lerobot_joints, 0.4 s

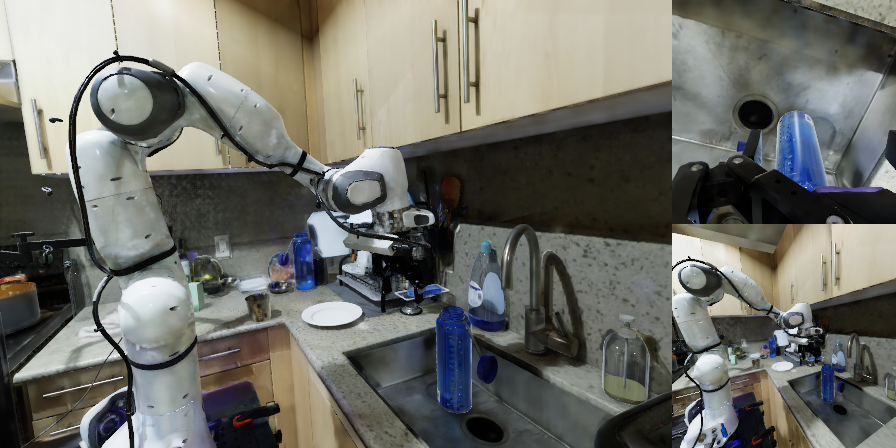R joints 1 -12 -11 -137 0 133 -23, 495 -82 366, 14 3 -99, -19 98 0, 85. Camera 36 -669 632, 45 89 -11, 89 -46 -6
{"j1.pos": 0.5, "j2.pos": -12.0, "j3.pos": -10.7, "j4.pos": -136.8, "j5.pos": 0.1, "j6.pos": 133.0, "j7.pos": -23.4, "grip.pos": 100}

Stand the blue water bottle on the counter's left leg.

{"j1.pos": 2.9, "j2.pos": -1.5, "j3.pos": -11.9, "j4.pos": -128.9, "j5.pos": 10.7, "j6.pos": 141.2, "j7.pos": -36.4, "grip.pos": 100}
